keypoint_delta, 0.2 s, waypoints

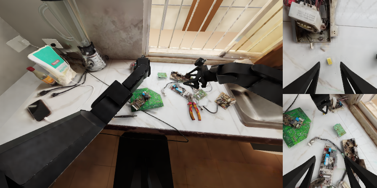R 269 359 310, -56 71 42, 50 -12 86, 68. L 11 459 430, 1 94 33, 100 -1 -2, 46. Base. Camera 492, 0 87 50, 100 0 0

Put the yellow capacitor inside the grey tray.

R500499500497501496502500504 L497506505495500504504499504 B500500500
